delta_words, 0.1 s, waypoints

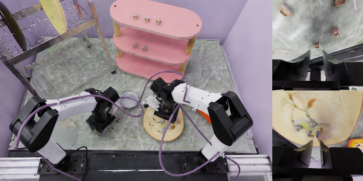R 183 900 380, 1 100 -1, 34 1 94, 22. L -168 912 327, -2 100 -2, 78 0 -62, 38. Camera 947, 1 86 51, 100 -1 0

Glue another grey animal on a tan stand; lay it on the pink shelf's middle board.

R left 3 down 16 away 5 tipaway 1 close 1 L right 4 down 17 away 4 tipaway 1 cw 1 tipright 1 close 1
